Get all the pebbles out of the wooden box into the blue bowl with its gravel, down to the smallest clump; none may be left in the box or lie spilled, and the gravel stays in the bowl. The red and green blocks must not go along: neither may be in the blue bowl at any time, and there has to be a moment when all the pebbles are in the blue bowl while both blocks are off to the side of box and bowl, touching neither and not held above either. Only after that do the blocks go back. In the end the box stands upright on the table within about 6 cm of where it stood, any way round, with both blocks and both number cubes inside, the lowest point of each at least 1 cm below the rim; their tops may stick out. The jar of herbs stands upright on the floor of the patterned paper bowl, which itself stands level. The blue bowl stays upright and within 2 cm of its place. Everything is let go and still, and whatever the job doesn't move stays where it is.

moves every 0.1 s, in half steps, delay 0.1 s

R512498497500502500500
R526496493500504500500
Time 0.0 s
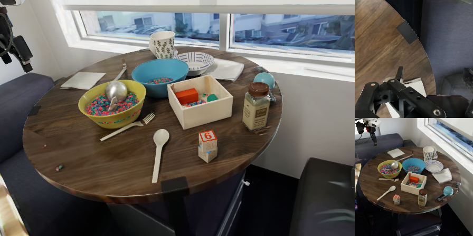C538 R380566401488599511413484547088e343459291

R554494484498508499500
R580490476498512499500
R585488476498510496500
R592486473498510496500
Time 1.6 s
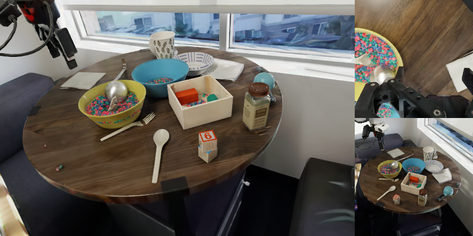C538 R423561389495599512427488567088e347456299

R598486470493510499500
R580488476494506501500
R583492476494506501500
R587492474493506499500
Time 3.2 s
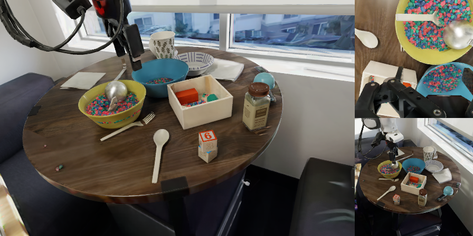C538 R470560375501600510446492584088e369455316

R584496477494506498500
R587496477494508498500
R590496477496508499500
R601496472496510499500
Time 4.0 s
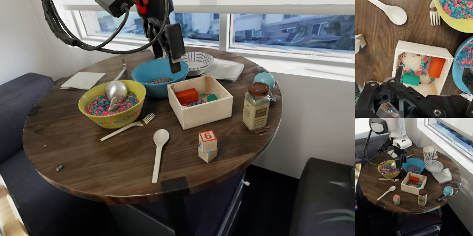C538 R493560368505600506456497590088e382459324

R579494484499510502500
R582496483500510503500
R586496484500512503500
R596496482499512502500
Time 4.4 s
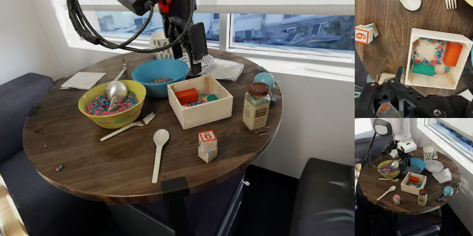C538 R504560364506600505461498592088e389463327

R580496486499510502500
R582496486500510503500
R588496485502512501500
R595494483502514501500
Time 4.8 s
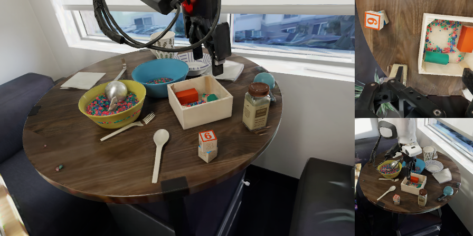C538 R515561361507600504466499594088e397467330

R577494487502512501500
R570496489500510503500
R565496492500510503500
R562494493500510500500
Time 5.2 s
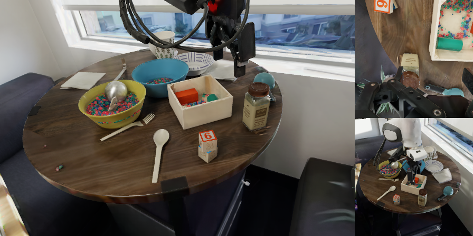C538 R524561358508600503470500595088e403471332

R556494493500510500500
R548494494502510501500
R541494497502508501500
R531492499503506502500
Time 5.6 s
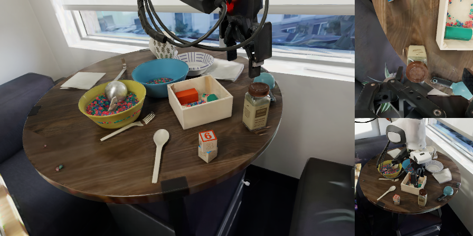C538 R531561357509600502473501596088e408475333

R527492498500506503500
R524492499502506504500
R527492498502506501500
R528492497502506501500
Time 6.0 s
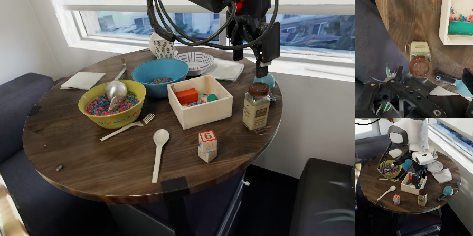C538 R534561356509600501474501597088e411478333

R525492497502506501500
R518492499503506502500
R513492500503506502500
R509492502
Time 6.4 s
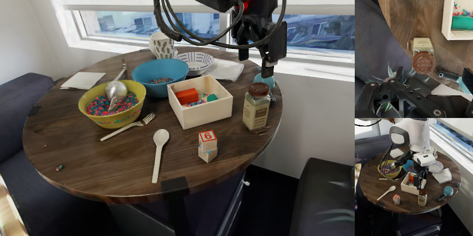C538 R536561356509600501475501597088e412480333

R506492502
R506492502
R507494501
R506496499
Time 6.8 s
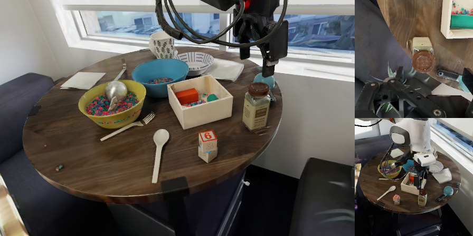C538 R537561356509600502476500597088e413480334

hold
hold
hold
hold
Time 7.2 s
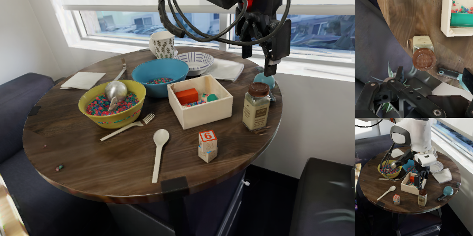C538 R538560356508600502477500597088e414481334

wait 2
R498506499
R501514496
R505536494500504500500
R509554489
R511572489500506497486
R516582490500506497486
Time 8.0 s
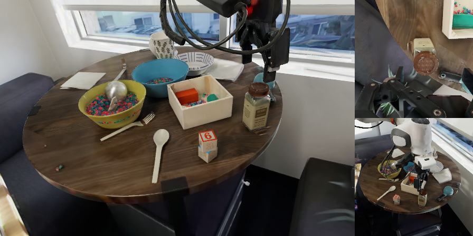C538 R538566355507600502479500598086e416483334

R515580494501504496488
R512572497
R508554499
R506538499
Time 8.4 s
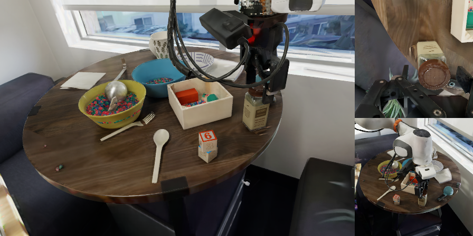C538 R539576354506600501481500598074e418486335

R503520502
R502508501
R502504501501498496460
R500502503501498496460
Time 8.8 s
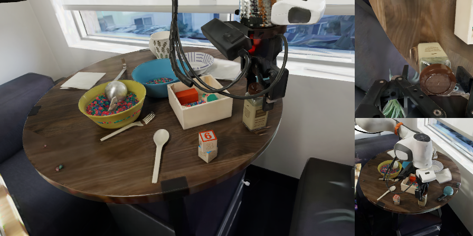C538 R540579354506600501481500598072e419488335

R500502503501498496460
R500502503501498496460
R499502502501498496460
R494502501501498498460
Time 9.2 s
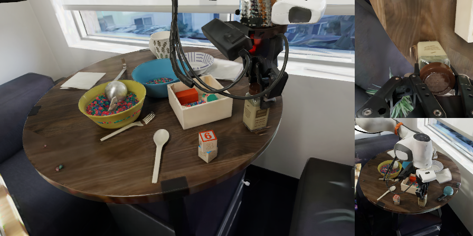C538 R541579354508600501481500598044e419488335

R493490499501498498460
R492480501500498500460
R492446501
R493412499
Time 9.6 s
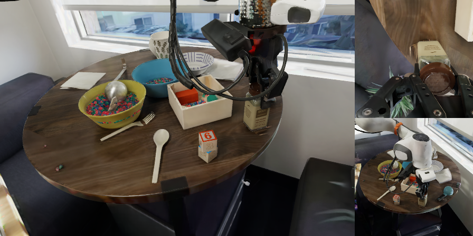C538 R541579354509600502481500598044e418486335

R490378503
R486356504
R479368524498504503490
R471392543495506503490
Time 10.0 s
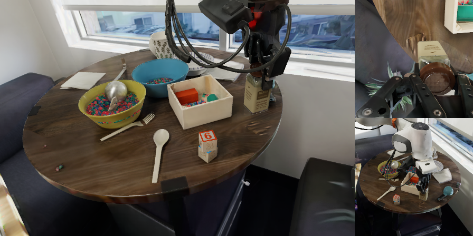C538 R540563357510599505480497598044e416483334

R465432564493510502490
R461462579492512504490
R459480585492512504490
R468486554492510504490
